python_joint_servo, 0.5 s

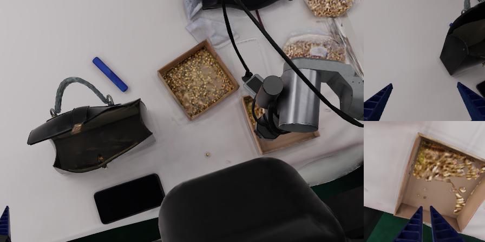R joints -31 -65 44 -132 -60 92 -47, 220 -239 69, 0 0 -100, 37 -93 0, 14. L joints 53 43 43 -125 109 49 146, 240 408 198, 74 -33 -59, -40 -92 2, 103. Camera 140 18 1096, 15 -5 -99, -32 -95 0
right.servo_j([-0.548, -1.136, 0.768, -2.300, -1.049, 1.597, -0.812])
right.gripper.move(0.014)
left.servo_j([0.919, 0.751, 0.756, -2.184, 1.903, 0.850, 2.550])
left.gripper.move(0.103)

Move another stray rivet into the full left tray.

right.servo_j([-0.496, -1.058, 0.859, -2.162, -0.910, 1.496, -0.872])
